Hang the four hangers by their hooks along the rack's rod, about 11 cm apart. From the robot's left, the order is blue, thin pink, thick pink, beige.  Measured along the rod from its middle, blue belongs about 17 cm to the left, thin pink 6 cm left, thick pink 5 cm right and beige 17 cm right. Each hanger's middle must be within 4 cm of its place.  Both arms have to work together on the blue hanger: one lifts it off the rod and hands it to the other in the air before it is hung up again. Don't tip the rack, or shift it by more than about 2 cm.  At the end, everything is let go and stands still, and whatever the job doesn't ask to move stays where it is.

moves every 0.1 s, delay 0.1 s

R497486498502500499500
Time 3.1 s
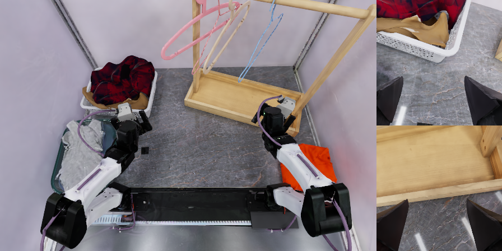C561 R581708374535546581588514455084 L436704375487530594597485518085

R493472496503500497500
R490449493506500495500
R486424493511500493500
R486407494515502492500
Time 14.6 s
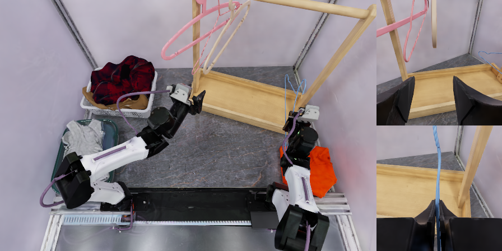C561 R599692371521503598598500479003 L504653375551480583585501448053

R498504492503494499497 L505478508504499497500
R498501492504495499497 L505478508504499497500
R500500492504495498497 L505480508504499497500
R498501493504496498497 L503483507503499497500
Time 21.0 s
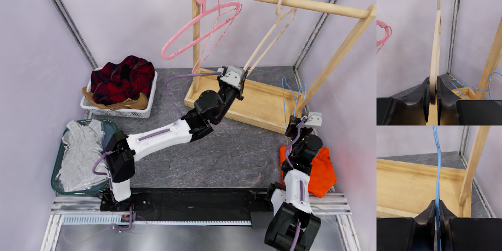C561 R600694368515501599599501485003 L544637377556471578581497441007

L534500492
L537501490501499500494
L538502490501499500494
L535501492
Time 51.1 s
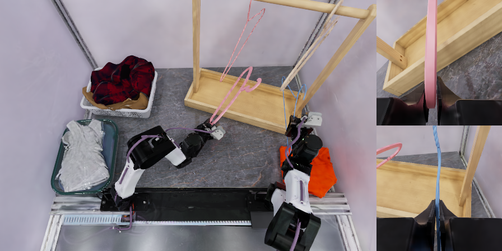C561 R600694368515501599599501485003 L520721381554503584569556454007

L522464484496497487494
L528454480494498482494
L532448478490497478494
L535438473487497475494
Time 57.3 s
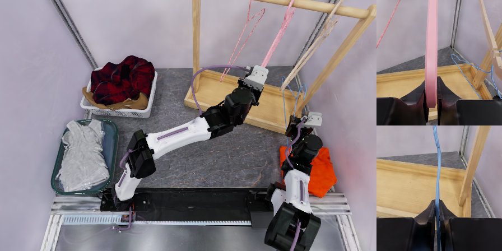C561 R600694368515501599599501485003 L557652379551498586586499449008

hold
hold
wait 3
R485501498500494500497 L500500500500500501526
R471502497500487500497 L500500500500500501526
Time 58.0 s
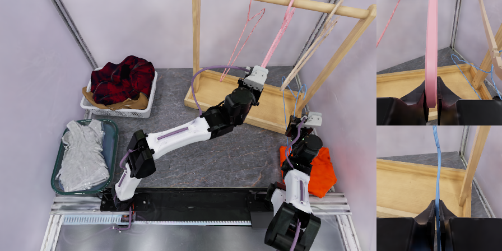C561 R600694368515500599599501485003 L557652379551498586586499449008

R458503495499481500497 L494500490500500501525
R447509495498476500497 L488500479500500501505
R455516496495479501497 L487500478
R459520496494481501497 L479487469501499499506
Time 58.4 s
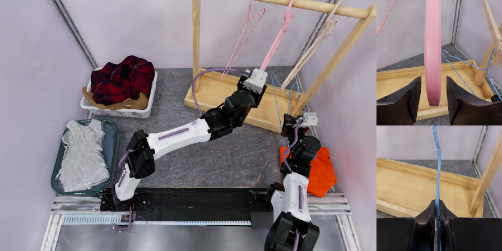C561 R590690367500496600600499500003 L556658379551501586586501449034

R462522495493482502497 L475471460503499495505
R461521494494481501497 L470468455503498494500
R459520493495480501497 L464471456503500494500
R459519493495480501497 L460479462502501495500
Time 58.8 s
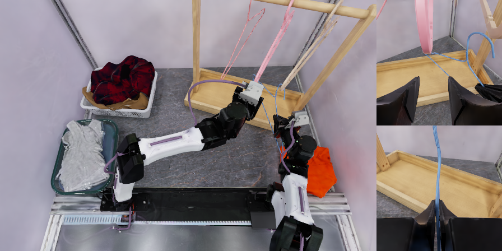C561 R580691367483497598599499517003 L551658368554502584584502446039

R460518493495480501497 L458490467501502497500
R460516492496480500497 L457496473501506498500
R461514491497479500497 L459500475501511498500
R463513491497480500497 L462503478501513498500
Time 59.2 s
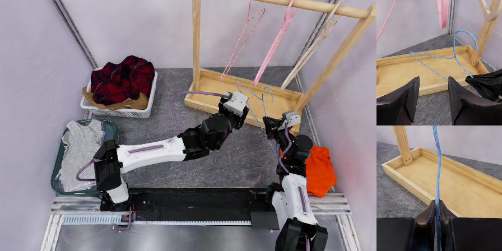C561 R570692366465498594594499535003 L539659359556501583582501443039

R462513489498479500497 L465503480500518498500
R461512487498478500497 L464505485500520498500
R466509487499480499497 L471505488500518498500
R467509485499480499497 L472508485500520498500
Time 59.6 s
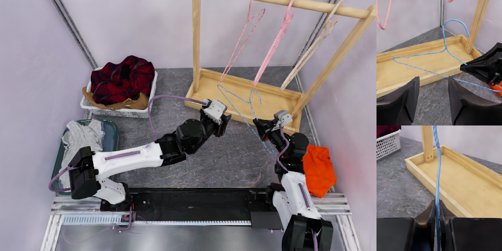C561 R560694364448499586586500552003 L526663355568503574574501432039

R468509483499479499497 L474510482501522498500
R471508484499481499497 L476512483500520499500
R472507482499480499497 L473511481501520499500
R473506480500480499497 L474508478501521498500
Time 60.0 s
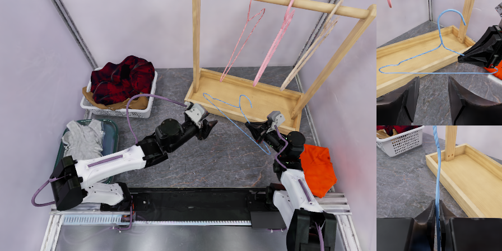C561 R552696361435501576576501565003 L516669353578503562562500422039

R473505480500480499497 L471512476501521499500
R472505478500479499497 L468513476501521499505
R473504477500478499497 L468511474502522499505
R475503477500479499497 L470512474502521499500
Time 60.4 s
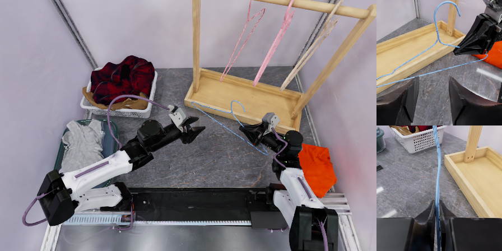C561 R545696356423501563563501577003 L505673350587502549549499413042

R476503476500478499497 L470513473502521500500
R475501475501477499497 L470515472502522500500
R478500477501479499497 L475515475501520501500
R477498476501478499497 L474519475501521501505
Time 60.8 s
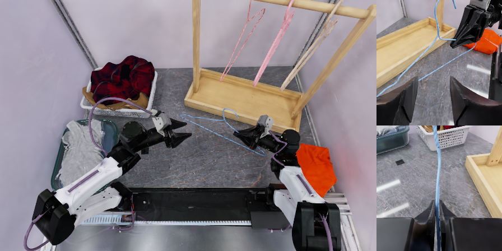C561 R539697351412501548548502588003 L493677346593500537537499407043

R476496475502477500497 L475522473501522501505
R480496479502480500497 L479521477501519501500
R479497477502478500497 L481525476501520500500
R478497475501476500497 L483528476502521500500
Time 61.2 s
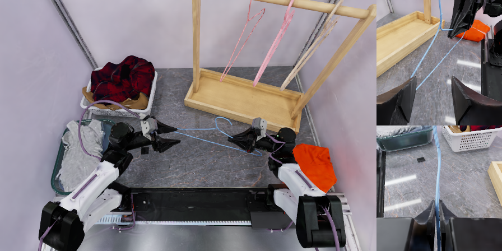C561 R532698344404501529529502596003 L484683342598500521521499402048

R482496480501480500497 L486524481502516500500
R483497480501481499497 L490527483501516500500
R485497482501483499497 L494525484502515500500
R486498484501485499497 L494522488502512500500
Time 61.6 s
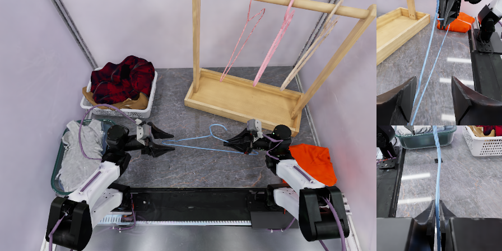C561 R528697340401501513513500599003 L480691339600500510510499400048

R491502489498489499497 L495521491502509500500
R496504493496494499497 L497518492503507500500
R498503495496496499497 L498518494502505500500
R498502496496497500497 L498515495
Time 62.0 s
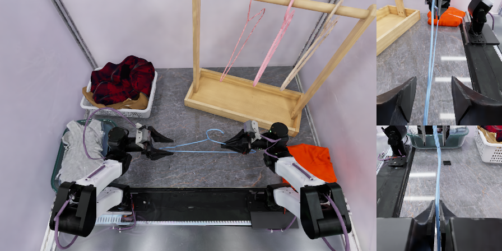C561 R525696337400501504504497600003 L478697337600499501501500400048

R498502496497497500497 L499513497
R498502497497498500497 L499511498
R498501497497498500497 L500513499
R499500498 L500514499
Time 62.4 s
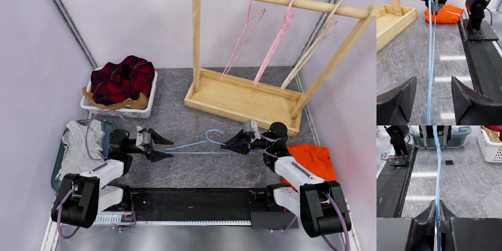C561 R525697336400501502502499600003 L478701336600499499499502400048

L500514499
L500514499
L500511499
L500507499
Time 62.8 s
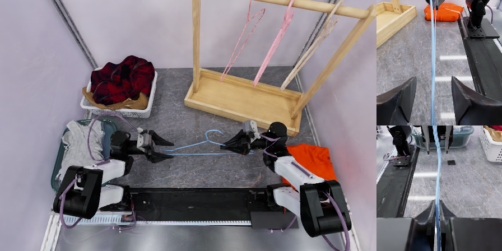C561 R525697336400501501501501600003 L478704336600499499499501400048

L500505499
L500505499
L500506499
L500506498497500501500
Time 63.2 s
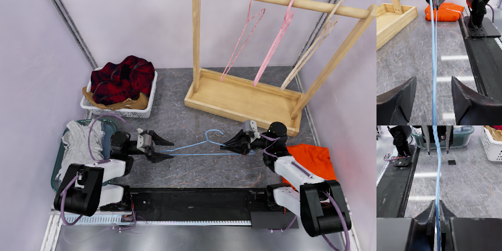C561 R525697336400501501501501600003 L478704336600499499499503400048

L500506498497500501500
L500505499497500501500
L500503499
L500502499
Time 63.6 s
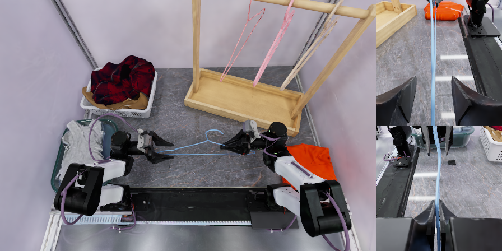C561 R525697336400501501501501600003 L478705336600499499499502400048

hold
hold
hold
L500498500
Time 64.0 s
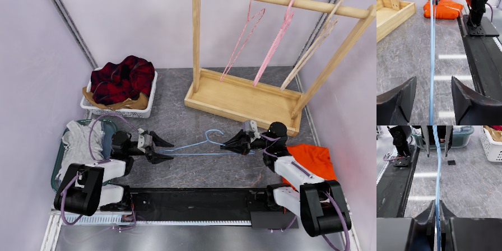C561 R525697336400501501501501600003 L478706336600500499499500400048

hold
hold
hold
hold
L500500501500500500460
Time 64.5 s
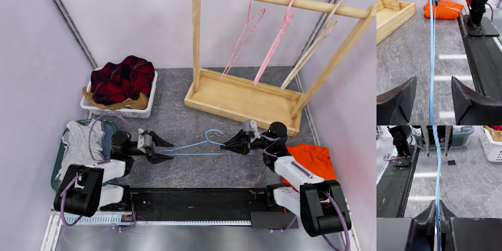C561 R525697336400501501501501600003 L478705336600500499499500400048

L500500501500500500460
L500500501500500500464
L500500501500500500493
hold
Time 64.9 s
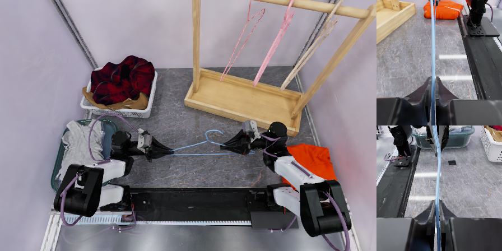C561 R525697336400501501501501600003 L478705336600500499499500400004

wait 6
R500499500501500500537
R500500500501500500537
R500500500501500500531
hold
